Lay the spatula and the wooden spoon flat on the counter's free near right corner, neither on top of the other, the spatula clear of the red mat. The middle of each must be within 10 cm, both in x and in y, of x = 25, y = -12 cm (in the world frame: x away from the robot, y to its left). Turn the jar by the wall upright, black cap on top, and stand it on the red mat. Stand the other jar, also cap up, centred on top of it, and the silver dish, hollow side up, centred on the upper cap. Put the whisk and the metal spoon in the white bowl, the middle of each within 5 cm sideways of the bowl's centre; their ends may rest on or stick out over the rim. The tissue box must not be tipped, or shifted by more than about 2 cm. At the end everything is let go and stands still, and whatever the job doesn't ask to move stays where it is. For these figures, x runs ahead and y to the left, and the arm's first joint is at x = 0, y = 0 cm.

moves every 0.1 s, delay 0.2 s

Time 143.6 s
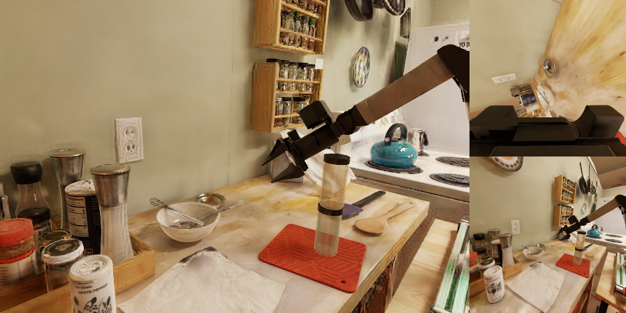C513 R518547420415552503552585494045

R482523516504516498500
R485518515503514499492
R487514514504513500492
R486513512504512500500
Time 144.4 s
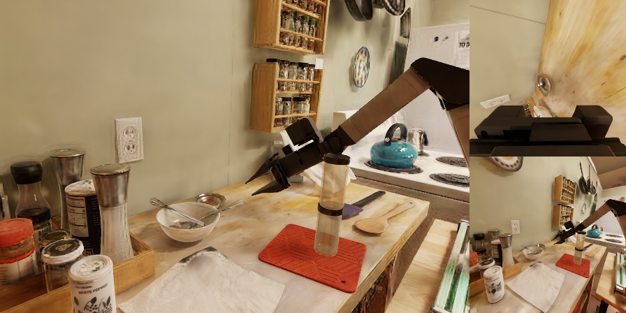C513 R509559425419554524551584484033

R489507508503507500500
R488505507503507500500
R490503506503505501500
R493501504503504501500
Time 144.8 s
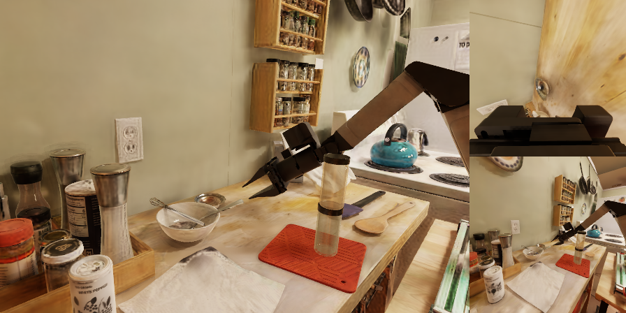C513 R507562427421554529551584481033

R495500504503503500500
R496501503502503500500
R496502502502502499500
R496502502
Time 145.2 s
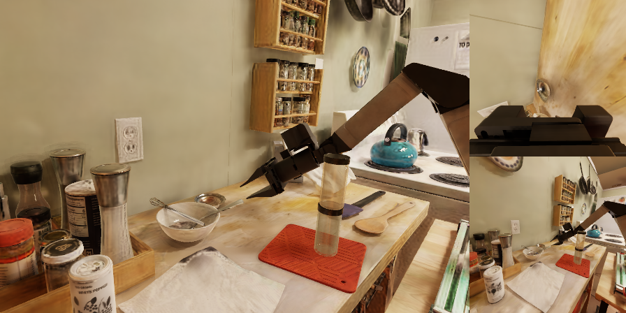C513 R505562428421553532549585481033

R496502501
R498502501
hold
hold
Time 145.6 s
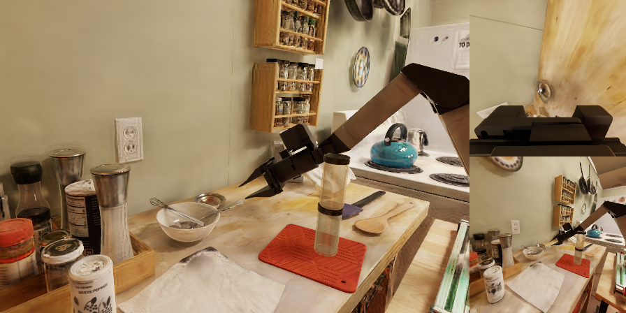C513 R504562428422553533549585481033

hold
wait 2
R496504502
R492508504
R484516508
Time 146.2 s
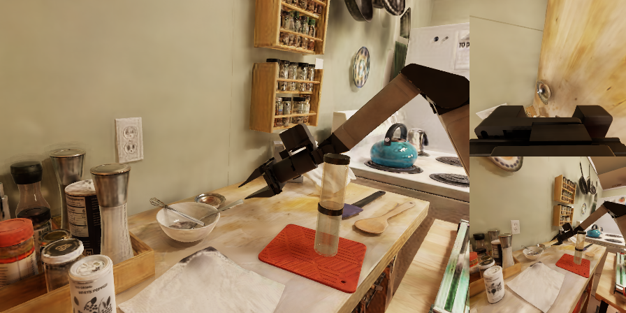C513 R504563428422553534549585481033

R481521510
R485516508
R485511507500501501500
R485506507
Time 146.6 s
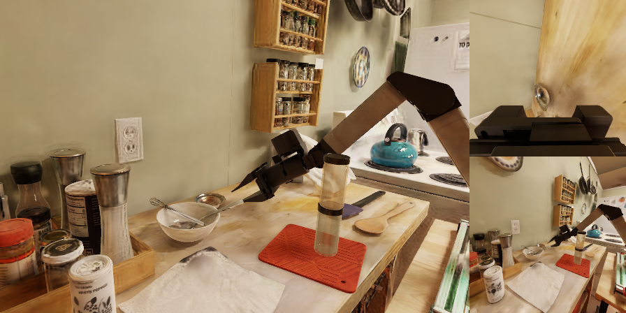C513 R499568431423554534550584481033

R483504508
R486504505
R489504503
R491504502
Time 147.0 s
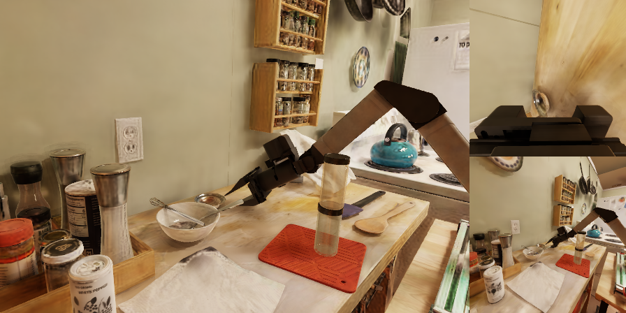C513 R494571434423553535550585481033

R491503501
R493505501
R494507501
R494508500
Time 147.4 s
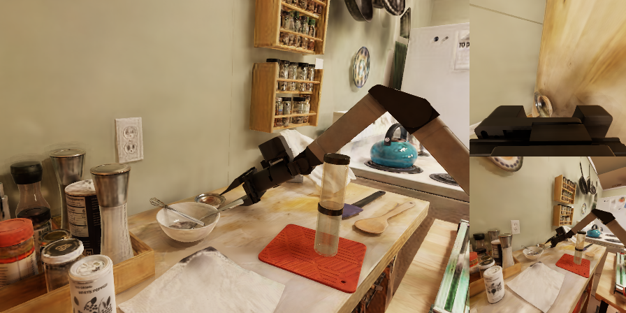C513 R491571436422551535548586482033

R497509499498500497500
R500509498498500497500
R503509497498500496500
R504510496498500496500
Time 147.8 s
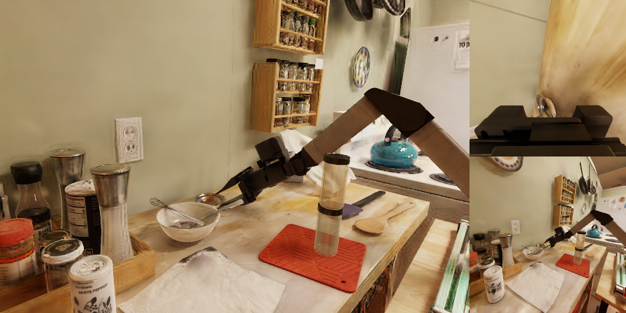C513 R488571437421550536547587483033

R504510496498500496500
R504510496497500496500
R503509496498500496500
R503507497498500497500
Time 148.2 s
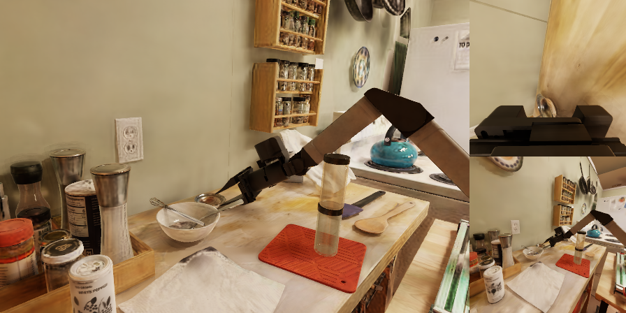C513 R488572437421550536547587483033

R502504499
hold
hold
hold
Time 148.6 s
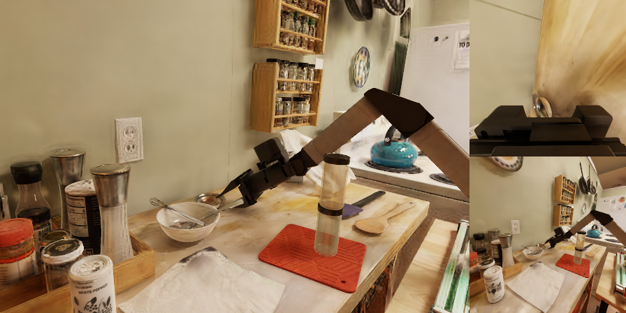C513 R489574436423553535550585482033

R500500501500500500467
R500500501500500500467
R500499501500500501482
hold
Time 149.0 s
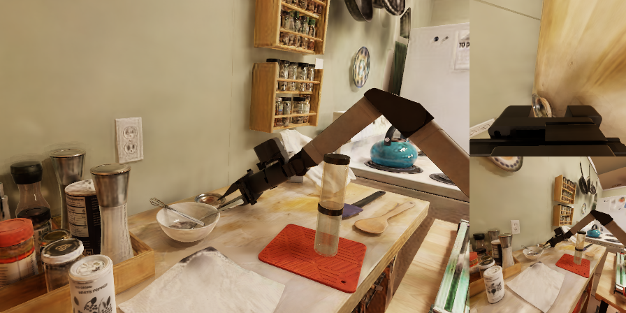C513 R489574436423553535550585481011

hold
hold
R501502500
hold
R501502500
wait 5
R501495500
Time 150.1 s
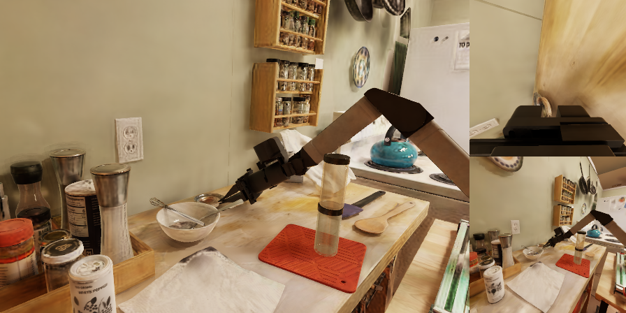C513 R489573436422553535549585481002

R501488500
R502473498
R503458497500499499498
R514442489499495498498
R524426482499491497498
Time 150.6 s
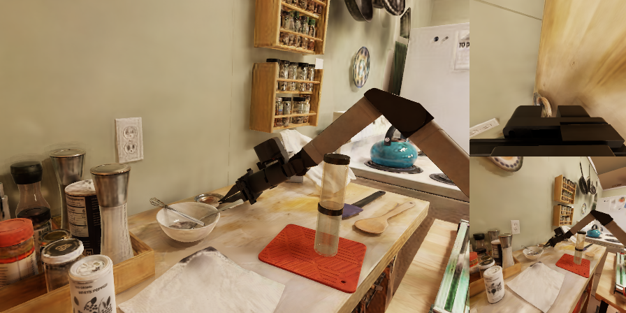C513 R489573436422552535549585481002

R518430484500491500498
R524426478501487502498
R532432474501484501498
R543435467500481499498
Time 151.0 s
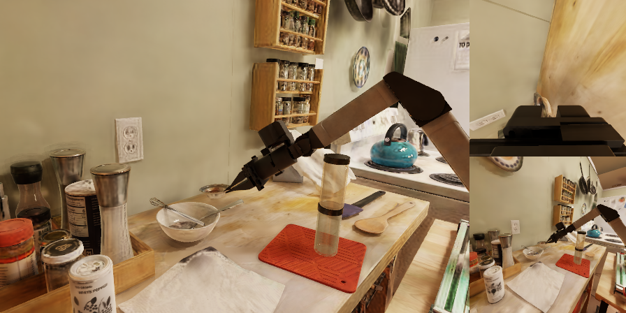C513 R493561432423557530554582481002

R546429464500479500498
R533440472500483502498
R533440470501482503498
R538443466500481503498
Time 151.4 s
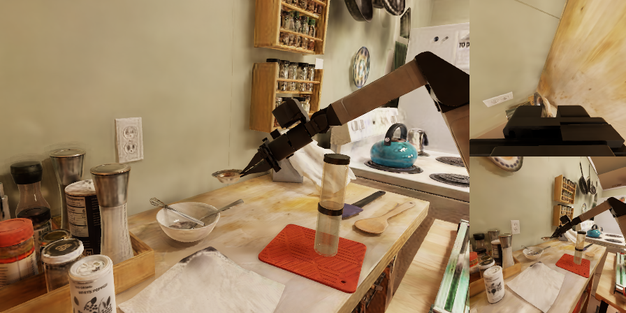C513 R503547424421558519557581488002

R546439461500480503498
R537446470501484504498
R538441469501484506498
R542444465501482506498
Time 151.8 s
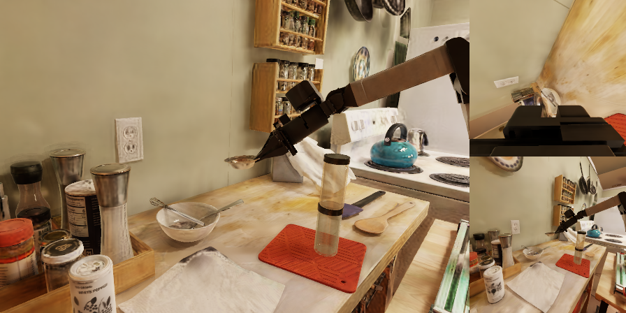C513 R512536417419558507558581495002

R551442459501479505498
R542451467501483505498
R540458467502483506498
R540468467501483505498
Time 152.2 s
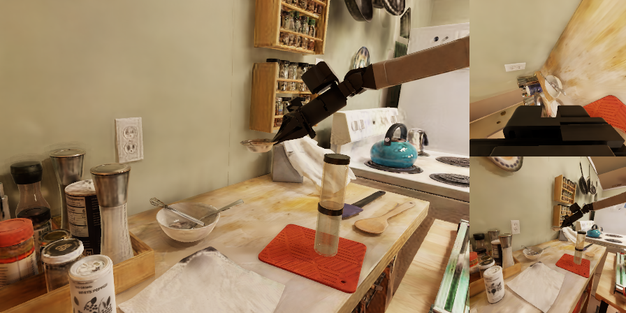C513 R522523409417555496555583502002

R545471464501482504498
R549474461501481505498
R551476460501480506498
R549480461501481507498
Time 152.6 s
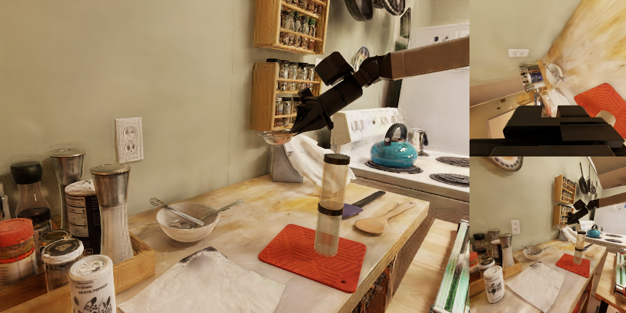C513 R531518402417554485553584509002

R539483469501485506498
R534485472501486506498
R530486475501487505498
R529486477501488505498
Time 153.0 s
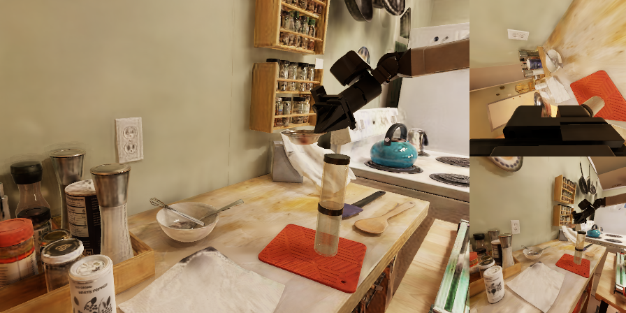C513 R541517394418552475550585515002

R527485479501490505498
R525485481501491506498
R522484483501492506498
R520484485501493505498
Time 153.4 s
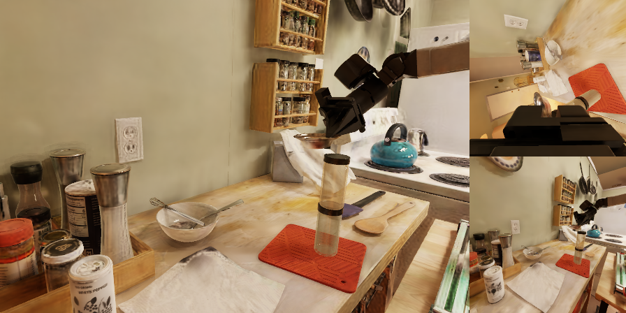C513 R547518389421552467548586520002

R519484485501493505498
R520485485501493505498
R520485485501494505498
R517484488501495505498
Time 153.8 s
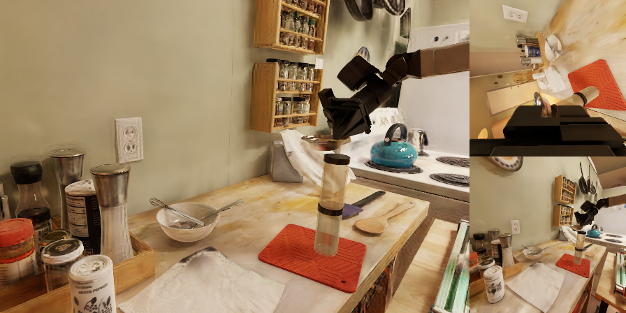C513 R550518387422551464547586521002

R514483490501496505498
R512483491501496506498
R511483492501497505498
R511483492501497505498
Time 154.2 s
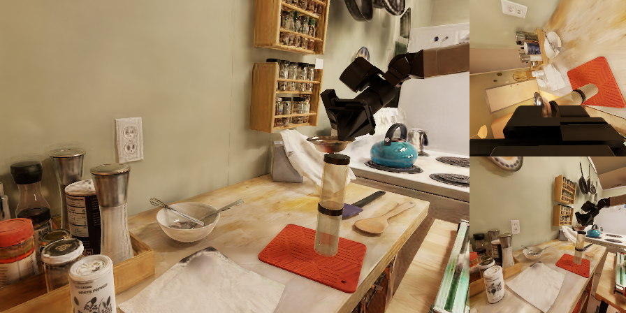C513 R552518385423551462546586523002

R509485493501497505498
R506490495500498503498
R502496498
hold
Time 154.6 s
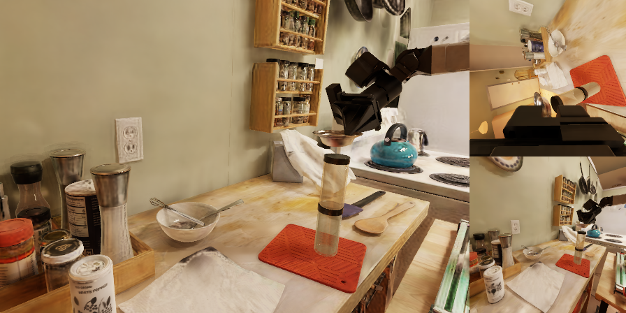C513 R554515384422548461542587524002

hold
R499500502
R498500502
R498500501
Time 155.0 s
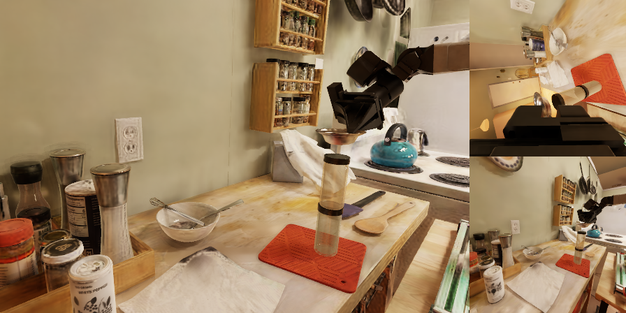C513 R555514383422548460541588524002

R498500501
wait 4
R498504502
R498508503
R498508503
R498512504
R498515504
R498517504
R498518503
R497517503
R497516503
R497513503
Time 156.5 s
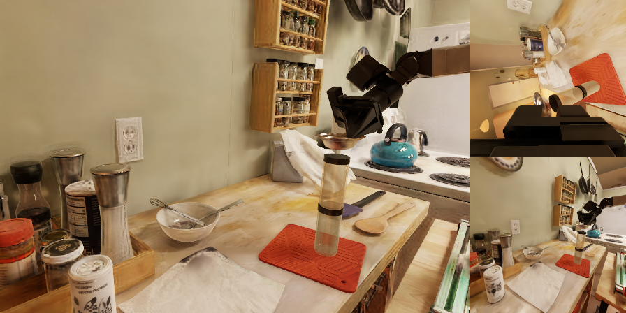C513 R555516383422548460542588524002

R498510503
R498509503
R498509503
R499508502
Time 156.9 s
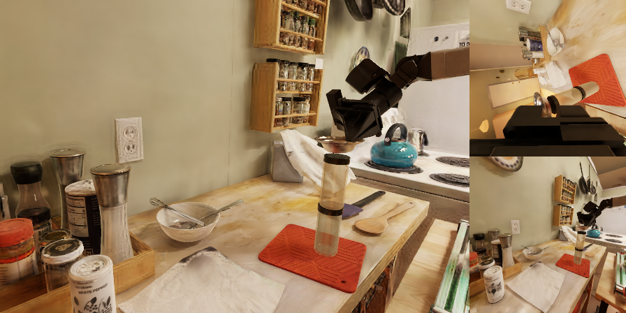C513 R555518383422548460542588524002

R499505502
hold
hold
hold
